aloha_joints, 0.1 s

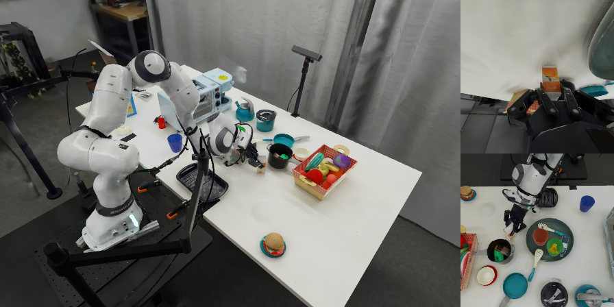R joints 32 51 -47 -129 -13 196 66, 611 -198 59, 43 -46 -78, 72 69 -1, 40. Camera -199 -748 977, 55 51 -66, 68 -73 0
[0.567, 0.885, -0.822, -2.247, -0.228, 3.425, 1.159, 0.46]

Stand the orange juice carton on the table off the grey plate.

[0.567, 0.885, -0.822, -2.247, -0.228, 3.424, 1.159, 0.75]
